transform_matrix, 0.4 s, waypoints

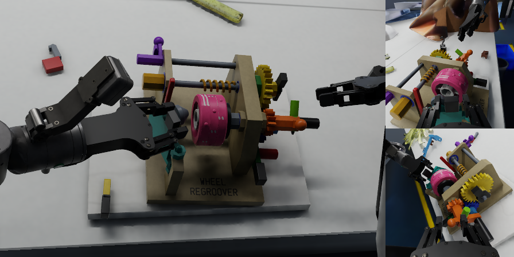R 446 -164 182, 8 91 -40, 74 -32 -59, 30. L 423 62 149, 32 -93 -17, -95 -33 0, 36. Camera 2 203 750, 55 -23 -81, -12 -97 19
right matrix: 0.666 0.741 0.083 0.446 0.247 -0.324 0.913 -0.164 0.704 -0.588 -0.399 0.182; gripper: 0.030
left matrix: 0.058 -0.946 0.320 0.423 -0.159 -0.325 -0.932 0.062 0.986 0.003 -0.169 0.149; gripper: 0.036

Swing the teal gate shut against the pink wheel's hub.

right matrix: 0.304 0.947 -0.103 0.442 0.489 -0.062 0.870 -0.068 0.818 -0.315 -0.482 0.251; gripper: 0.038
left matrix: 0.058 -0.946 0.320 0.417 -0.159 -0.325 -0.932 0.082 0.986 0.003 -0.169 0.153; gripper: 0.037
